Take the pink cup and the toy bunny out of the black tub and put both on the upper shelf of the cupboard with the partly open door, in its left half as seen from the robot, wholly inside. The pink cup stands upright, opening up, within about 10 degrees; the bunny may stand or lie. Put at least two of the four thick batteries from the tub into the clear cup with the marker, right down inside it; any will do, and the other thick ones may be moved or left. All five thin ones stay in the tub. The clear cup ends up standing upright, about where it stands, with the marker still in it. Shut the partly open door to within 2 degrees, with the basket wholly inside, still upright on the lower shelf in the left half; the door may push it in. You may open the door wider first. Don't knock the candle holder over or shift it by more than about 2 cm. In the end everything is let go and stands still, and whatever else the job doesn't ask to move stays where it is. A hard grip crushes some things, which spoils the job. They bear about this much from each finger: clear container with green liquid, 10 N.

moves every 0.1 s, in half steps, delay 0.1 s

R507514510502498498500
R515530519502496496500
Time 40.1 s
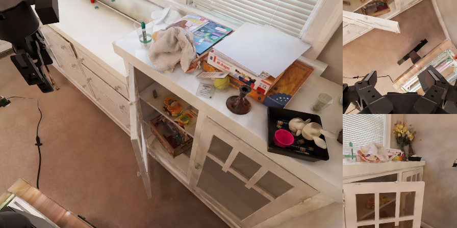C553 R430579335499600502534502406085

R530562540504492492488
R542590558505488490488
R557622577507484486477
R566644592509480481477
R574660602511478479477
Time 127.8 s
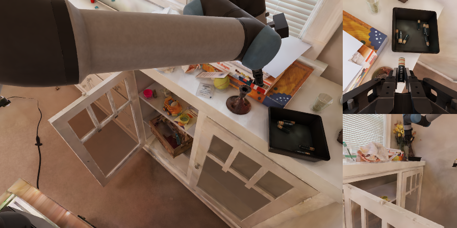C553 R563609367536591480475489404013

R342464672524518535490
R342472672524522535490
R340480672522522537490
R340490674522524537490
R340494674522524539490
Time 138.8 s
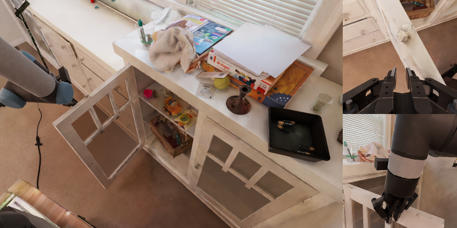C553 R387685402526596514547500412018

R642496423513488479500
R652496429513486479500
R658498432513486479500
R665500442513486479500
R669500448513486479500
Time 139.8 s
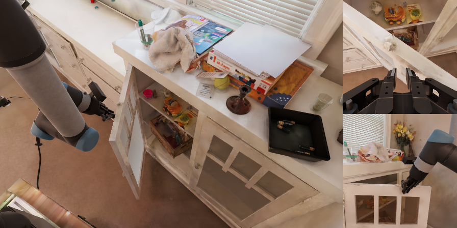C553 R435683387542585531559501419018

R665502506513486481500
R655502517513488481500
R648502523513488483500
R638502530513488485500
R630502534511488487500
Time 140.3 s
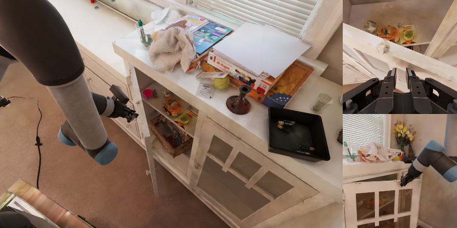C553 R461683388548578541565500424018

R616502537509490489500
R604502538509490489500
R593502538508492492500
R587504541508492492500
R579504541506492494500
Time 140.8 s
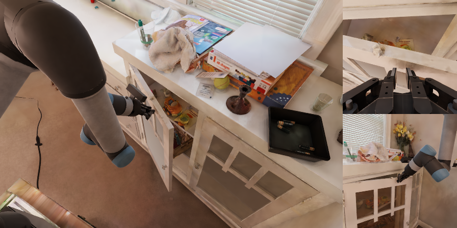C553 R476683393550573547568500427018

R573504540504492496500
R564504538502494498500
R558504537502494498500
R552506535
R548506533500494500500
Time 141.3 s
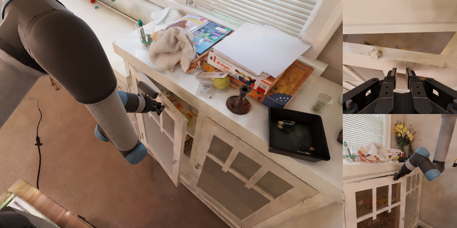C553 R487683399550571550571500430018

R546506533
R546506533
R542506532500496502500
R538506530
R527506520
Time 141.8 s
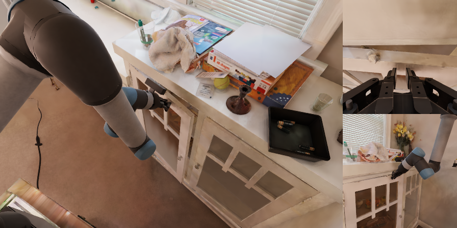C553 R495683405549571551573500431018

R519506513
R510506507
R506506504
R502506502
R502506500
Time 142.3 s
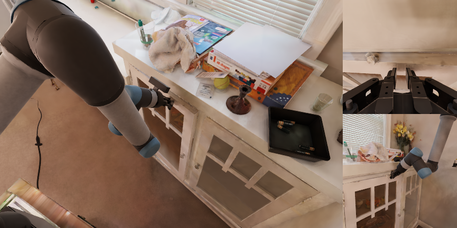C553 R497683406548571552573500432018

R500504500
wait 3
R500500502
hold
R502500504
R502500504
R502500504
R502500504
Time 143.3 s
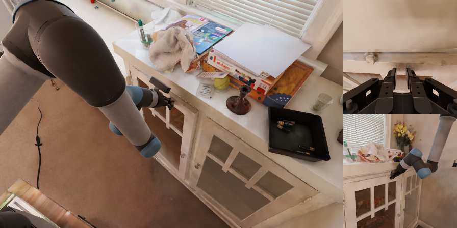C553 R497684407548571552573500432018

R502500504
R502500504
R502500504
R502500504
R502500504
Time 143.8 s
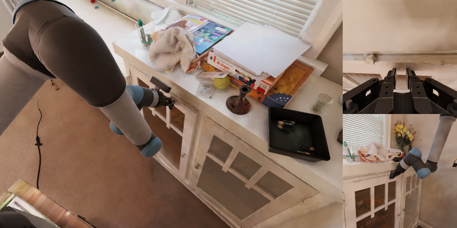C553 R498684407548571552573500432018

R502500504
R500500504
R500500504
R500500504
R500500500
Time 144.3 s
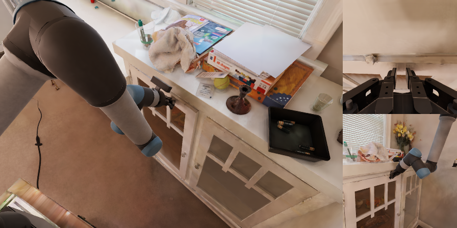C553 R498684408548571552573500432018

hold
R498498498
R498498498
R496496496
R498496496
R498496496
R500496498
R500494498
R500494498
R500494498
R502494500
R489490489
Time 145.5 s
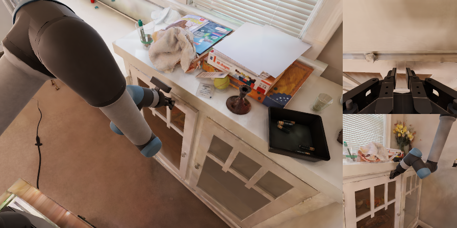C553 R498684407548571552573500432018

R478486475
R459470454500500500518
R442456437500500500518
R427436420500500500540
R416420411500500500540
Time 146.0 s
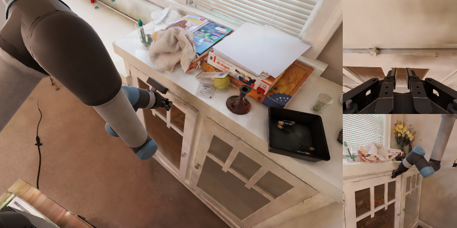C553 R493679401548571552573500432031

R419418413500500500540
R425422418500500500540
R440438436500500500535
R453454451500500500527
R470470468500500500515
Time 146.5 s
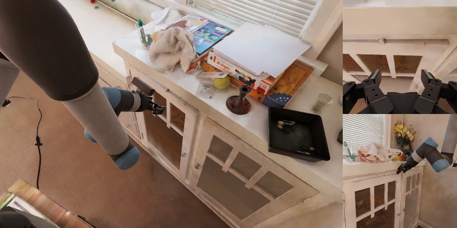C553 R483669390548571552573500432073

R483484481500500500509
R491492491
R496498496
hold
hold
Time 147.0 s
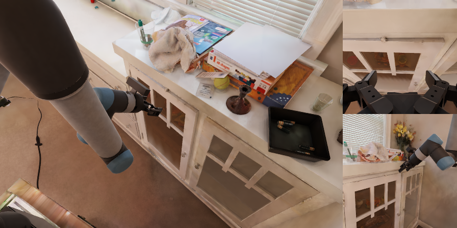C553 R480666387548571552573500432085

hold
hold
hold
hold
hold
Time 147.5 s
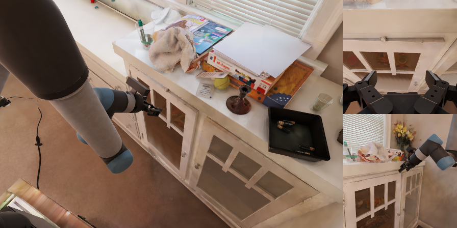C553 R480666387548571552573500432085

hold
hold
hold
hold
hold
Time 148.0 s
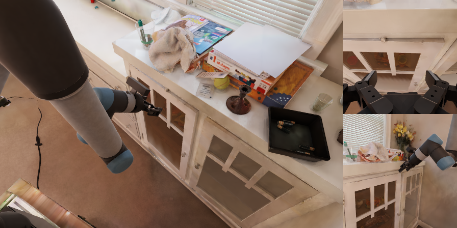C553 R480665387548570552573500432085

hold
hold
hold
hold
hold
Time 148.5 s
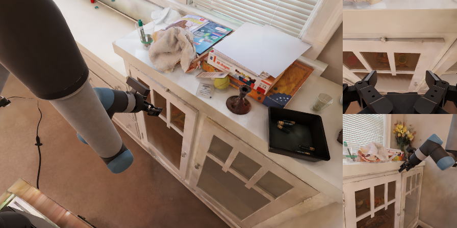C553 R480666387548570552573500432085

done
